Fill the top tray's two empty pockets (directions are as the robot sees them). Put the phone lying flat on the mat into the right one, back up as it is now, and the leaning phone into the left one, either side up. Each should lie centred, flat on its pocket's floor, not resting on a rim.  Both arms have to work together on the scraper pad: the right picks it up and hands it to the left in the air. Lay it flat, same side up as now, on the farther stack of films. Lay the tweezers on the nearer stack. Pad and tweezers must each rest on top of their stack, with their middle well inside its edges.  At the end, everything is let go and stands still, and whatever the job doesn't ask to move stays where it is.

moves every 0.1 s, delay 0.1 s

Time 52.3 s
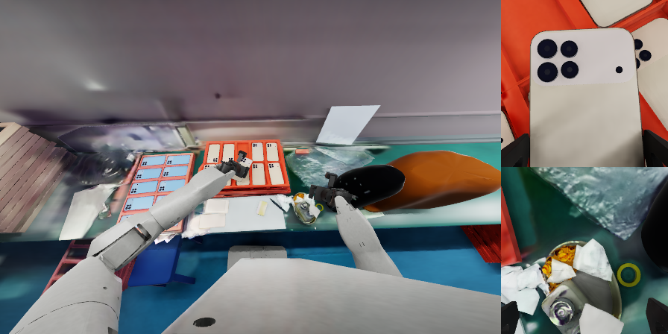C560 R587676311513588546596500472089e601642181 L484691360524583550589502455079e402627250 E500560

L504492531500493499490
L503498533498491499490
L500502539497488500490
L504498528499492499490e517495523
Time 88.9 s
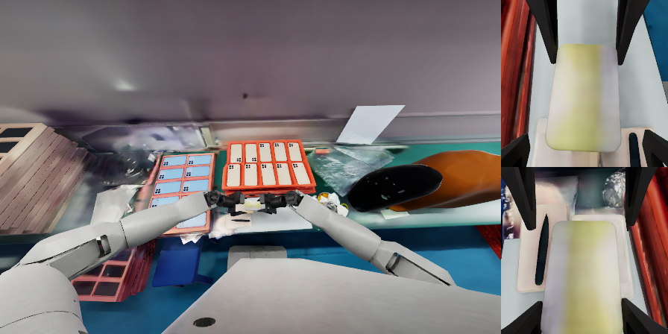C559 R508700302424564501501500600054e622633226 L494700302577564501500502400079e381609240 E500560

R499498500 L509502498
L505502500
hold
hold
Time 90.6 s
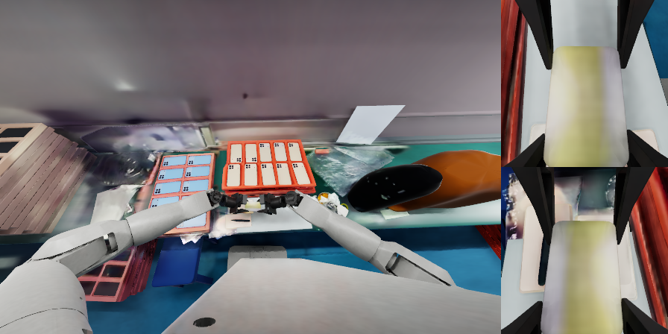C559 R508700302423564500500500600054e622633226 L495702302576565498497501400053e383610242 E500560

R500500500500500500524
R500499500500500500517
hold
hold
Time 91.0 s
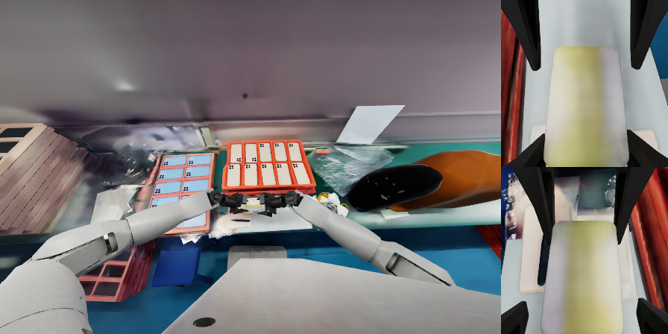C559 R508700302423564500500500600076e622633226 L495702302576565498497501400053e383610242 E500560

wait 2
R514494500 L487502501500498500490
R528489499500501500500 L475505501500495500490
R537489499500502499500 L470507501500494500490
R542490499499507497500 L471514501499490502490
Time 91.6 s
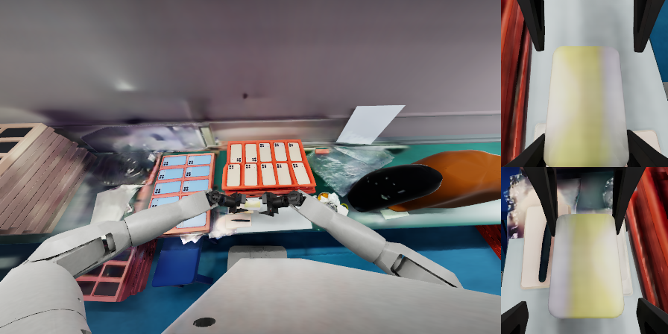C559 R515697302423564502502499600076e627630224 L491702303577564501501501400053e382610240 E500560

R539488497499511497500 L480518502499487502490
R529490493498510498500 L489516499499489501490
R530491491498512498500 L492521498498488500490
R533488493498516498500 L492526502499484500490
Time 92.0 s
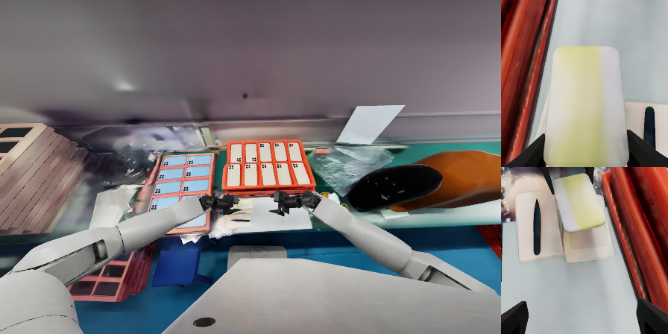C559 R528692303426566514518499598076e636624217 L484708305575565515519501402053e380609235 E500560

R522492490498510499500 L495519500499490501490
R522497490498508498500 L495520495498495501490
R522493496499510498500 L495520500499496500490
R522490495499510498500 L496520503500495500490
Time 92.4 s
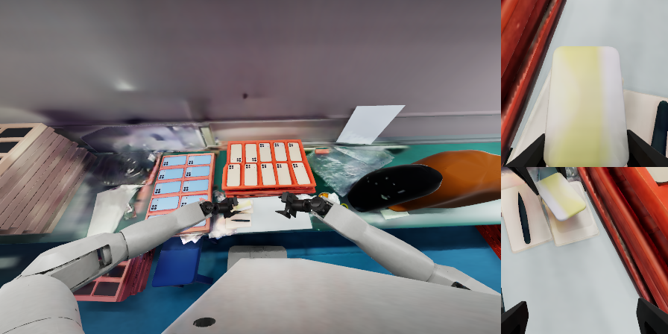C559 R535689302430567524532499595076e641620210 L481716305572566522529500404053e381612233 E500560

R516497493498506498500 L497512501e506508493
R512498494498505499500e504495488 L498510497e505507494
R511495497499505499500 L498510497
R510495497499505499500 L500511496
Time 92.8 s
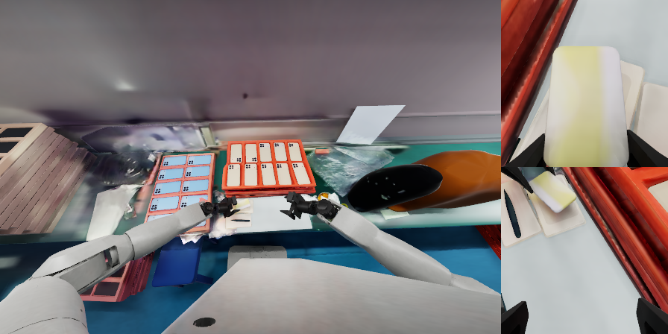C559 R543686302435569532542499591076e644617205 L480721307571566525534500406053e384616231 E500560

R508497495499504500500 L499508500
R509498496499504500500 L498507500
R509497497499504499500 L499506499
R508497497499504499500 L499506498
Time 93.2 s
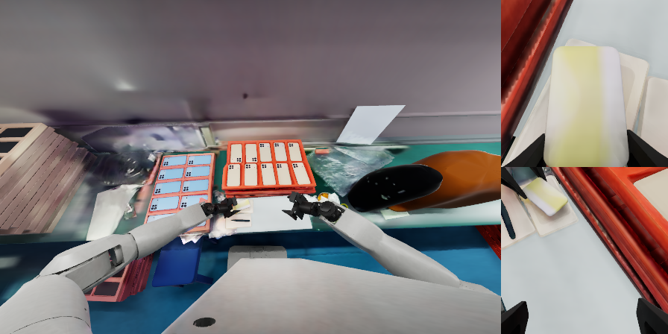C559 R545685301437569535547499588076e645616202 L479724307571566526534500406053e386617232 E500560

R508496497499503499500 L499506498
R506498497 L499505498
R503499498 L499503498
L500500498
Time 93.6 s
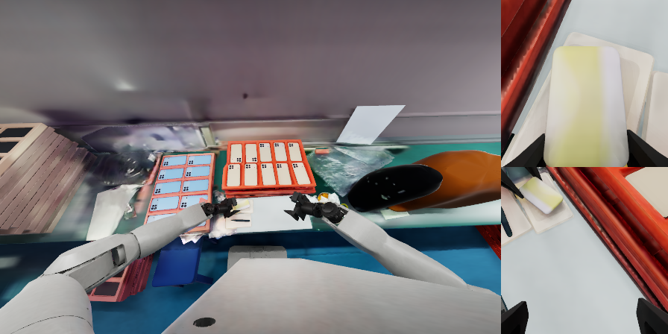C559 R547684301438570536550500587076e646615200 L479726308571566525534500406053e386618232 E500560

L500500497
L500500498
L500500498
hold
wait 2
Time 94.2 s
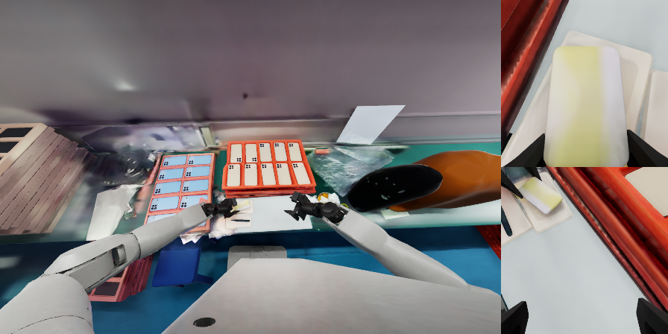C559 R547684301438570536550500587076e646614200 L479726307571566525533500406053e387618232 E500560

hold
L500500500500500500518
L500500499500500500518
L500499500500500500513
hold
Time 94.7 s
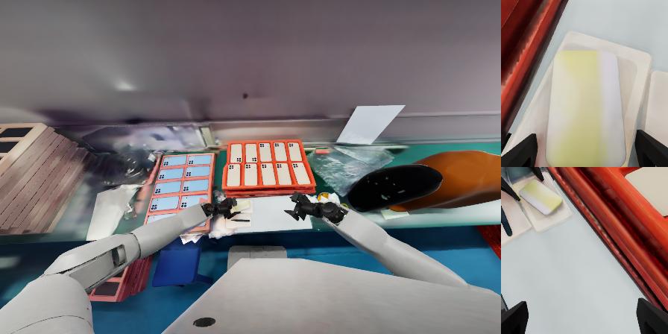C559 R547684301438570536550500587076e646614200 L479726307571566525533500406070e387618232 E500560

hold
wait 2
L500490500
L500481500
L494468492500497500500
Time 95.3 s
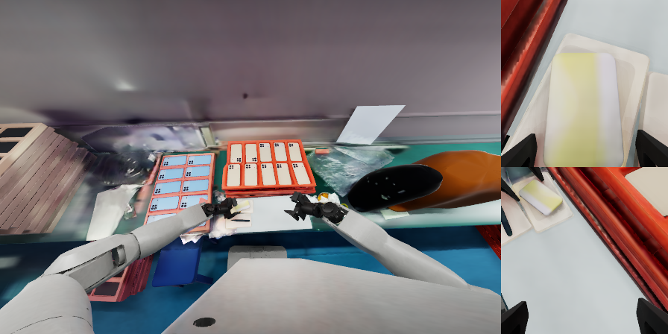C559 R547684301438570536550500587076e646614200 L481723306572566524532500405070e384616231 E500560

L481462486500492502500
L474459480499491503500
L474461475498491503500
L477460476499491502500
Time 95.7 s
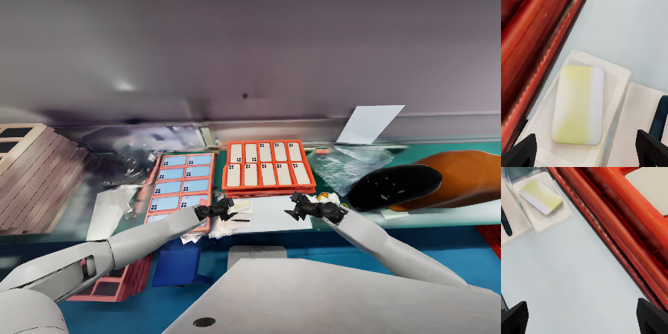C559 R547684301438570536550500587076e646614200 L475710302567567532542501409070e375607225 E500560

L478459477499491502500
L485476485499495502500
L492492493
L498501500
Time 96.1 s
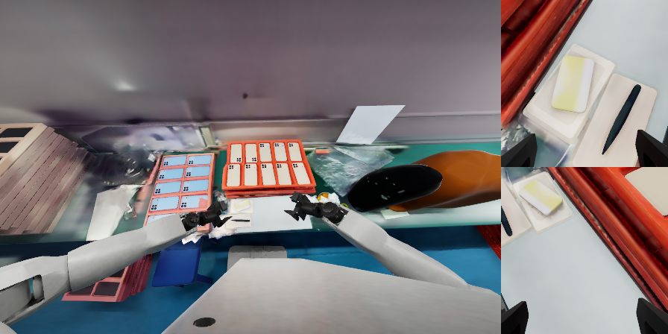C559 R547684301438570536550500587076e646614200 L468697294562569537550501413070e366594219 E500560

L502499501
hold
hold
hold
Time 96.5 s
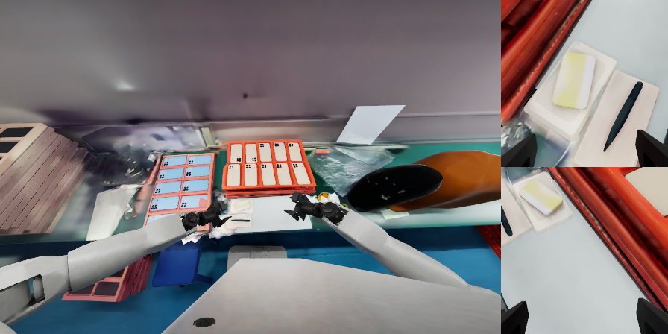C559 R547684301438570536550500587076e646614200 L467698294562569537550501413070e366595219 E500560

hold
hold
hold
hold
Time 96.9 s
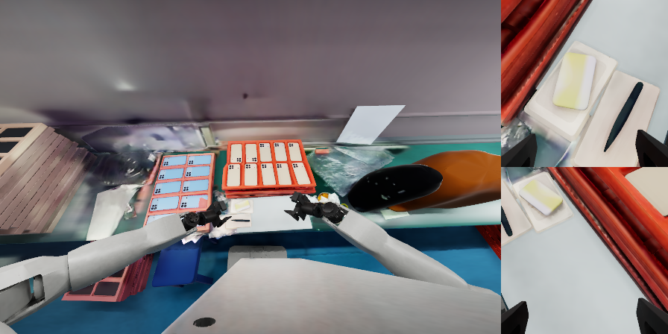C559 R547684301438570536550500587076e646614200 L468698294562569537550501413070e366595219 E500560

hold
hold
hold
hold
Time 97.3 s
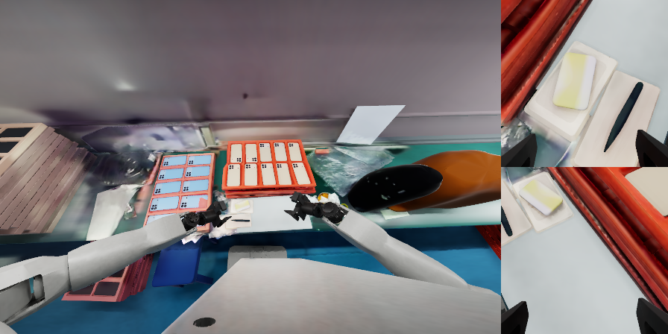C559 R547684301438570536550500587076e646614200 L468698294562569537550501413070e366595219 E500560

hold
hold
hold
hold
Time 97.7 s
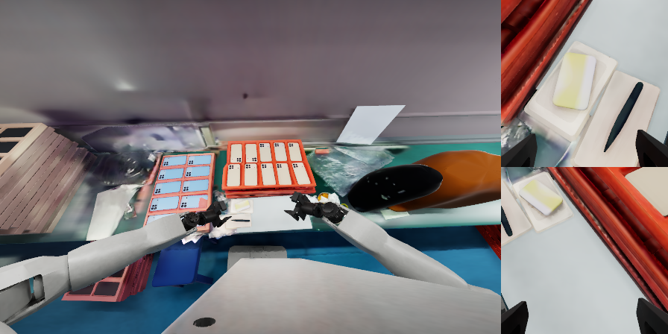C559 R547684301438570536550500587076e646614200 L468698294562569537550501413070e366595219 E500560

done
